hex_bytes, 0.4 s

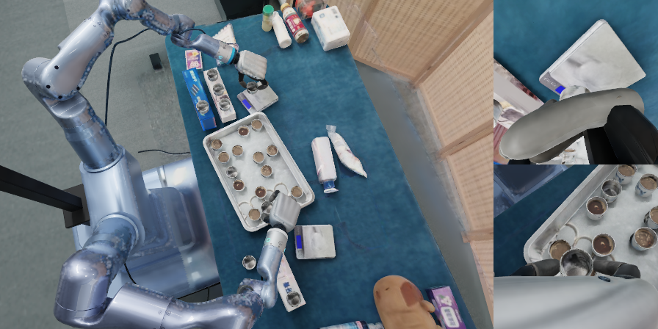R 65 980 172, -52 83 23, 41 1 91, 39, tips -11 98 114, -26 133 141, -31 77 83, -45 60 77, -63 68 61. L 17 991 618, -5 93 -35, 99 0 -16, 39, tips 13 93 120, 28 129 139, 32 74 89, 50 64 80, 65 80 68. Camera 1062, 0 95 31, 100 0 0

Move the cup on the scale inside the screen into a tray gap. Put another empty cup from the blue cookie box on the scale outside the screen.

98C8449998EF7F069CC9D8008008008008008008008008008008008008008008008AD8FD8C07F48217EBC78800800800800800800800800800800800800800800800
